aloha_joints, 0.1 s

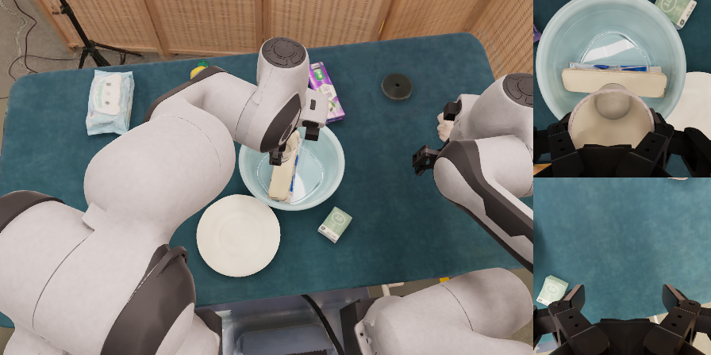R joints 16 -46 -36 -165 -30 122 -27, 295 -343 210, 1 1 -100, -22 -98 -1, 85. L joints -21 -5 -11 -140 -2 135 26, 396 -6 191, 0 0 -100, -98 22 0, 70. Camera -28 49 1065, 37 -2 -93, -7 -100 0
[-0.374, -0.089, -0.198, -2.448, -0.027, 2.362, 0.453, 0.82, 0.273, -0.803, -0.631, -2.883, -0.515, 2.128, -0.472, 1.00]

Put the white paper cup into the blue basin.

[-0.371, -0.091, -0.196, -2.448, -0.020, 2.359, 0.455, 0.82, 0.276, -0.793, -0.632, -2.876, -0.517, 2.127, -0.474, 0.99]
